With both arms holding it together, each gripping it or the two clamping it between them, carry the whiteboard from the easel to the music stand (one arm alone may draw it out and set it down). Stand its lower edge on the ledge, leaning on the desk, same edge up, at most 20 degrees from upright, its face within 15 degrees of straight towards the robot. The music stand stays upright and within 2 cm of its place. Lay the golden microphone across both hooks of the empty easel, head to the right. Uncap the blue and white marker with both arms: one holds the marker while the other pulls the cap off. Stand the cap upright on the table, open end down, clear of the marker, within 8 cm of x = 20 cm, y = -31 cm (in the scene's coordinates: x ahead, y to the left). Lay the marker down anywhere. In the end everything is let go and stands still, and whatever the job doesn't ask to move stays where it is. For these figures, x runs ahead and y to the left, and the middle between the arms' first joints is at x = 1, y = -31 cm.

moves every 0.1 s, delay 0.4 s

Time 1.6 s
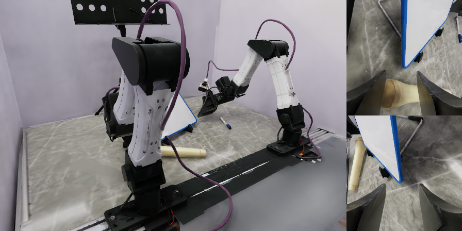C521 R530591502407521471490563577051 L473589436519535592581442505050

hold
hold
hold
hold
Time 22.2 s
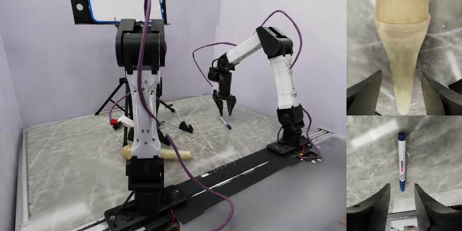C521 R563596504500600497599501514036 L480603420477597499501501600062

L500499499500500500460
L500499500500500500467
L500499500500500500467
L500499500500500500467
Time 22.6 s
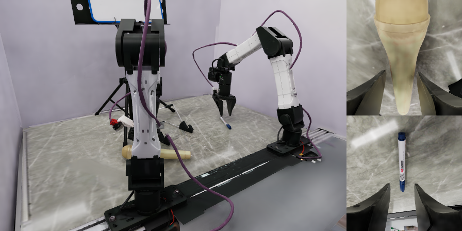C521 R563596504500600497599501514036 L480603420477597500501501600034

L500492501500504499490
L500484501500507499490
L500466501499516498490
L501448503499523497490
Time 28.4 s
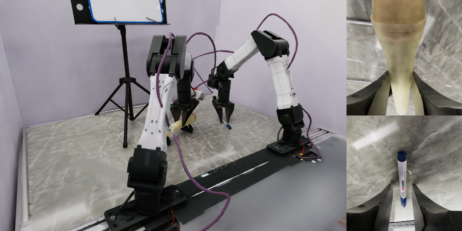C521 R563605505500600497599501512029 L508595469512598518579502438034

R500500500501500500483 L499506500500499501520
R501499500500500500492 L499506500
R501499500500500500492 L499506500
R501499500500500500492 L499505499
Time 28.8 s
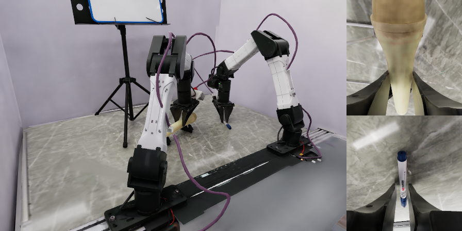C521 R563605505500600497599501512008 L508595469512597519579503438051

L499503500
R500491499498501502492 L498495498
R500482499496503504492 L498487496
R496462497491508510492 L497468492500500500500
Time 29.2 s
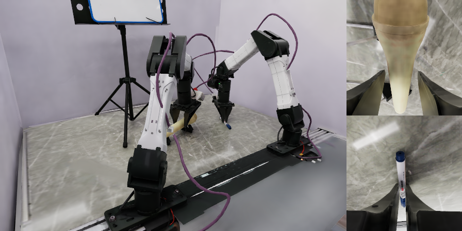C521 R563605505500600497599501512008 L508596469512597520579503438053

R493442497486512515492 L496449489501501499500
R482432490480519522492 L509432493513506491495
R473432479474523526492 L522424498526511484495
R467441465467525527492 L534428501536517478490
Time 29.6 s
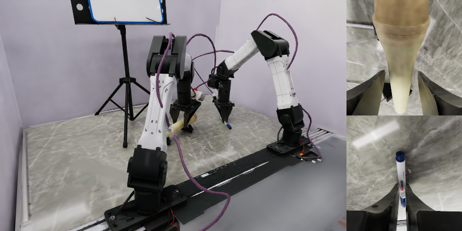C521 R563604504499600493599502511008 L508595468511598518579503438053

R462446459462525527492 L546436507542522474494
R459445460460526526492 L554443518546527474490
R457443463460527526492 L558446523548529475494
R460444466460526524492 L556445525549529477492
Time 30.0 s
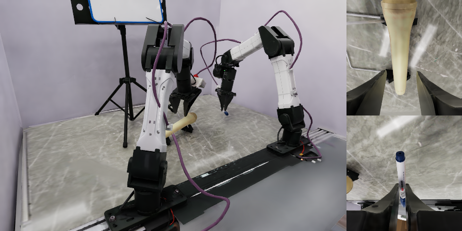C521 R559588502476595479597523491008 L509576465520592534576507435047

R463445467460524523492 L553441524549528479495
R469453474466519519492 L544444522542524484495
R475461482473515515492 L536450518535519487500
R482471491483510512492 L525462513525513492500
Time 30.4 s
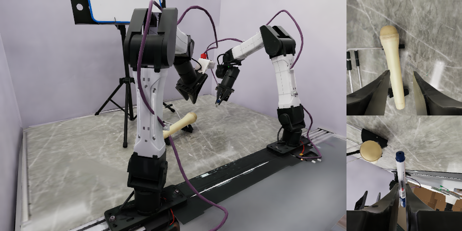C521 R549577492449575458585535460008 L522564465548566558563519425037

R487478496489506509492 L517474508516509495500
R492483499493504507492 L512481505510507497500
R494486499495503506492 L509486503507505497500
R495488499496502505492 L508489502506505498500
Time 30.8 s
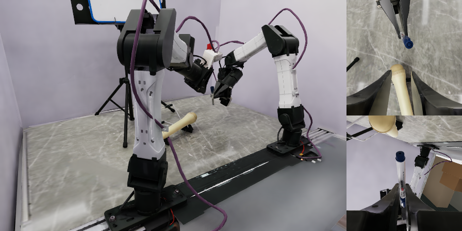C521 R543569485434556450573530438008 L531553470565539565554536424032

R495489499497502505492 L507490502505504498500
R496491499498501504492 L506492501504504499500
R497493499499501503492 L504496501502502499500
R499496499 L503498500
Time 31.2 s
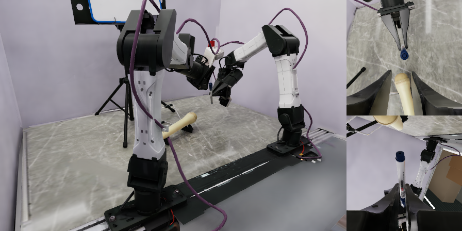C521 R542567485432553450571530436008 L532550471568534565553539425032

hold
hold
hold
L499501501
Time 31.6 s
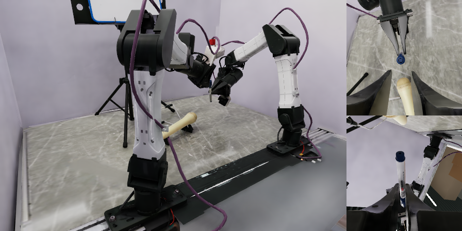C521 R541565485429549450569531434008 L534548472570531564551542425032

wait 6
L501502503
L504503506
L508505512
L513506517
L512508518
L509507515500499501500
L504503511
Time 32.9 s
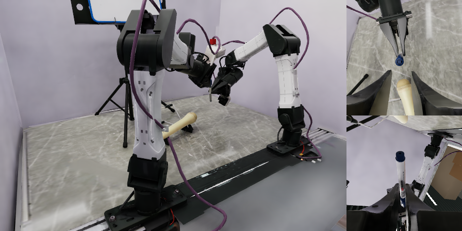C521 R541565485429549450568531434009 L535548472571530564551542424032

L501499508
L500499507
L500501506
L500501506
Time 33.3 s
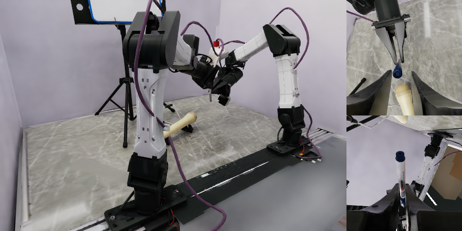C521 R541565485429549450568531434009 L538551475571532563549541423032

L500501506
L500501505
L500500504
L501500502
hold
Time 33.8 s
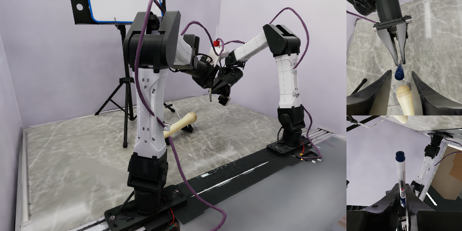C521 R541565485429549450568531434009 L538550476571531563550542424032

hold
hold
hold
hold
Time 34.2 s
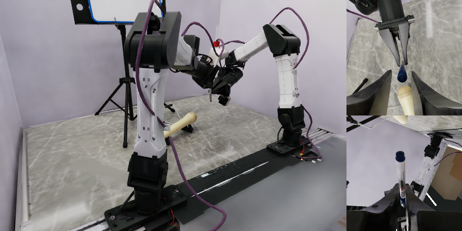C521 R541565485429549450569531434009 L538550477570531564550542425032

L500500499499500500468
L500500499499500500468
L500500499499500500480
L499500500500500500488
L499500500500500500488
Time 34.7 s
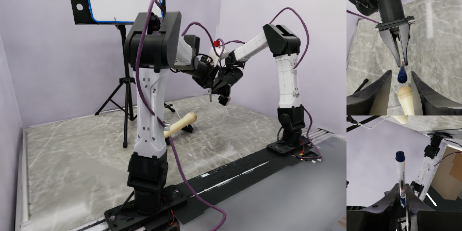C521 R541565485429549450569531434009 L539550477570531564550542425020

L499500500500500500488
R501505503 L497492495
R502509506 L496484489
R503516511 L493473481
R504523514 L491462474
R504525516 L490459472
R505525521 L490455472
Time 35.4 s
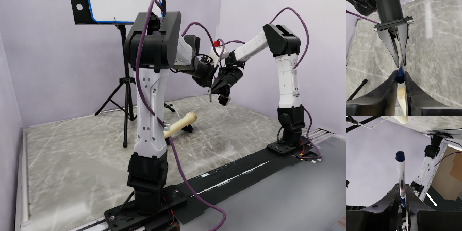C521 R541565485429549450568531434008 L539550477571531564550542424012

R505519520504501499492 L492462478503501498490
R501508511503500500492 L495482488
R498503507 L497502492497500500490
R498501507 L498507493496501500490
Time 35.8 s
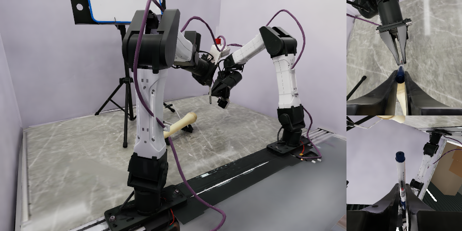C521 R542570487429548448569529433009 L538543472570532564550542424012

R498501507 L498505494497501500490
R498501507 L497505494
R498501507 L499504494
R499502505 L500503494
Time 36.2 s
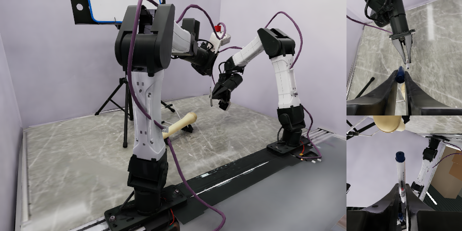C521 R542572488430549448569530434009 L537537470570529565551544426012

R500501503 L500502495
L499501496
L499500497
L499499498
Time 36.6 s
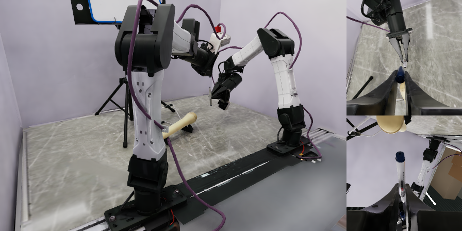C521 R542572489429549449569531435009 L537538470570531564550543425012

hold
hold
hold
hold
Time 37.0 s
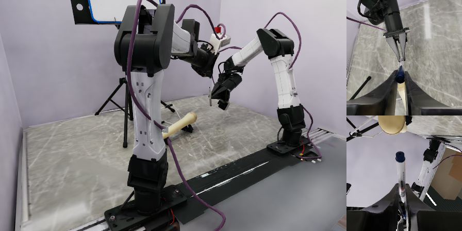C521 R542572490429549449569531434009 L537539468571531563549542424012

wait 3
R506501505505497497492 L497505495498499501490
R511501509511494494492 L495510488496499502490
R525502519521486486492 L489522473490500503490
R537504523529479479492 L483530462486499505490
R543515519533473472492 L480537453483500506490
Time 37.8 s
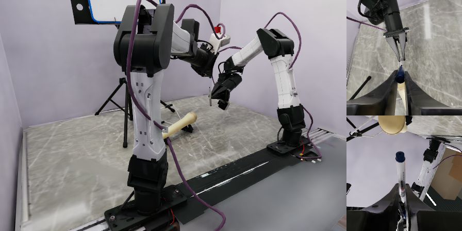C521 R542572490430550449569532435009 L537539468571531563550542424012

R546526510534469468492 L480542450481500506490
R542544495534468464492 L482552455479500506490
R535555488536467463492 L485559460477501507490
R527561484538469467492 L490567472476501507490
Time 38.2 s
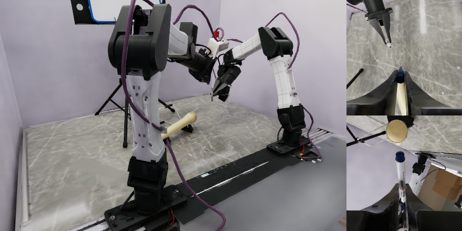C521 R547571500443571459581539456008 L532546459569540560549535420012

R522561490540473473492 L494571480477501507490
R516554504533483484492 L498575489477501506490
R508547515525491492492 L500579493477501506490
R503534521518497497492 L500574497480501505490
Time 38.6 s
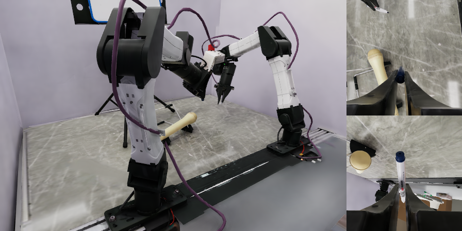C521 R556586495483594471598516494008 L527560446566554552548522415012

R500524517513499499492 L501567498484501504490
R500517510508499499492 L502555501491501501490
R502514504504499498492 L503547502496501500490
R503512500503499498492 L503533503
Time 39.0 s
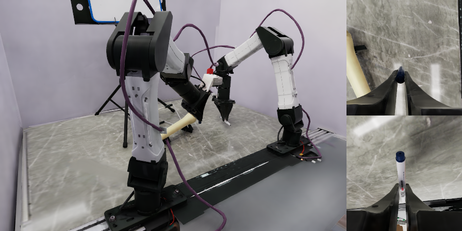C521 R560600493499600491599502511008 L526583442562569537547505412012

R504509498502499498492 L504522505
R505508497502499497492 L504514506
R505506497501499497492 L504513505
R505506497501499497492 L503514502
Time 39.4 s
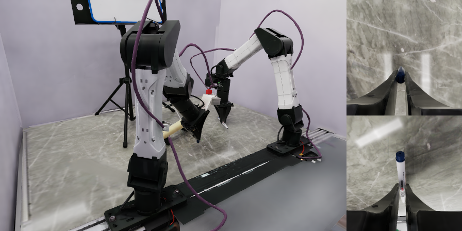C521 R559603496497600496599503512008 L525598441560574531547499412012

R505505498 L503514500
R503503498 L502511499
R501501500 L502509498
L502509498
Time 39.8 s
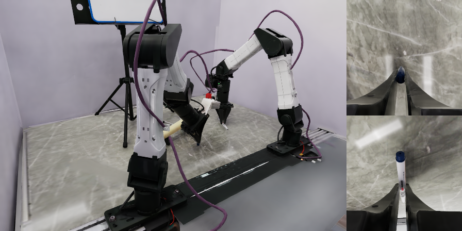C521 R559604496498600497599502512008 L525600442560573533547501412012

L502509498
L502509498498502500490
L502508497
L501505498
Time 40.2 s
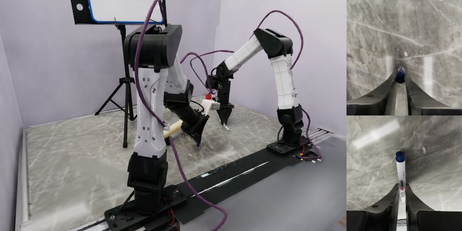C521 R560604496500600497599501512008 L526601443560572534547501412012

L501503498
L500503498
L500503498
L500503498
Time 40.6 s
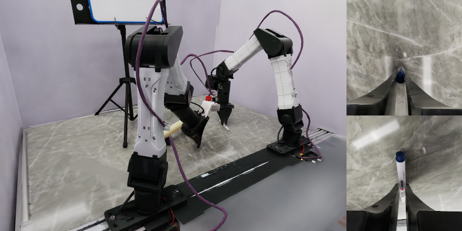C521 R560605496500600497599501512008 L526602443561572532547500412012

L500503498
L499503498
L499503498
L499503498
L499503498
L499503498
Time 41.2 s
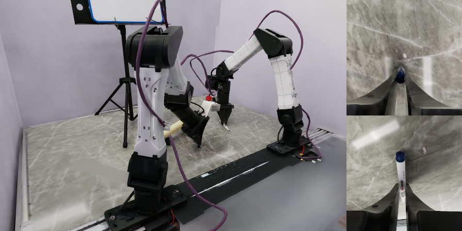C521 R560605496500600497599501512009 L526602443561572532546500411012

L499501499
R500500500 L500500500500500500490
R500500500500500500524 L500500500500500500520
R500500500500500500524 L500500500500500500520
R500500500500500500522 L500500500500500500518
L500495501
L501492503
L501492503
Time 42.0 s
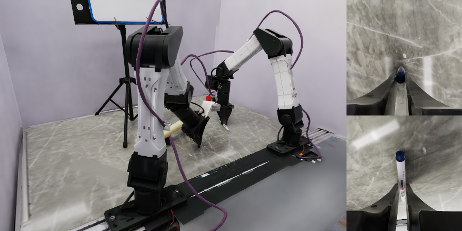C521 R560605496500600497599501512030 L526604442561573531546499411030

L501492503
R500491500 L499488502
R500482500 L497484501
R500461500 L492475498
R499441502 L488469495
R499428501 L482459491
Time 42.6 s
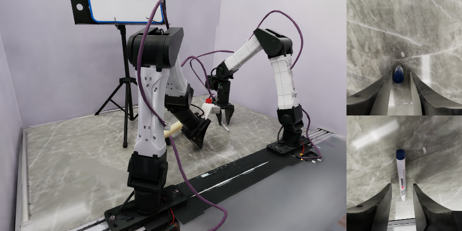C521 R560605496500600497599501512032 L526604442561573531546499411031

R501423499 L479449489
R504438494 L478444489
R507454491 L478444488
R508473489497500498500 L484458487497502500500
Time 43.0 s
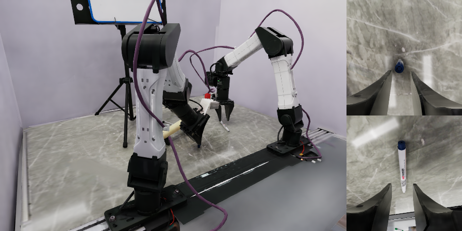C521 R559594498500600498599500512032 L523597440561573532546500411031

R507482491 L489472487496502500500
R504487494 L495486489495502500500
R501488497 L498493493496501499500
R500488499 L499494498
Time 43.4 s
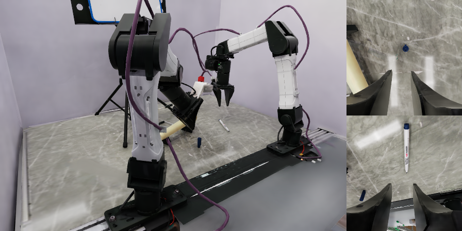C521 R559581498500600498599501512032 L516580439561571536547504412031

R500488499 L500492502
R499489500502500502500 L500491503
R499491500502500502500 L501491504
R499494500 L501492504
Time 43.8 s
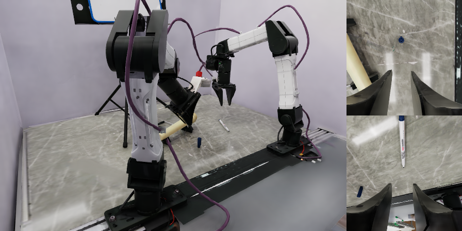C521 R560580496502600496599499512032 L514578435561573531546499411031

L501494503
L500498501
hold
hold
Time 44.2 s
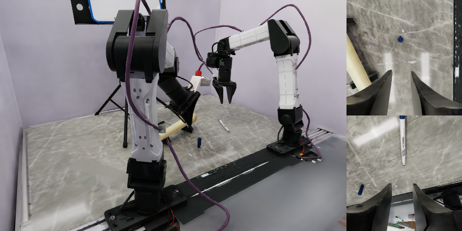C521 R560577496500600498599500512032 L514577436561572531546499411031

hold
hold
hold
hold
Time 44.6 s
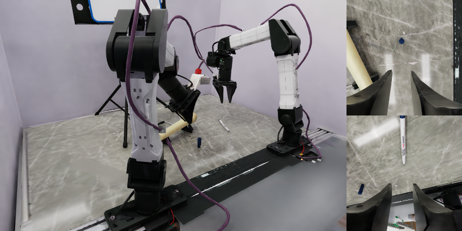C521 R560577496500600498599500512032 L515576436562572532546499411031

hold
hold
hold
hold
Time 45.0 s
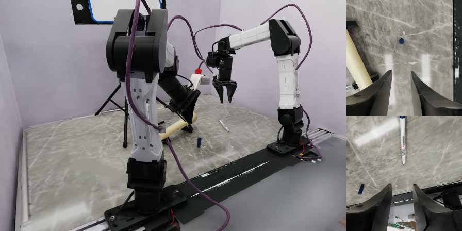C521 R560577496500600498599500512032 L515576436562572532546499411031

hold
hold
hold
hold
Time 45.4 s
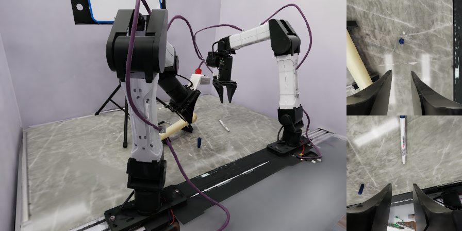C521 R560577496500600498599500512032 L515576436562572532546499411031

done
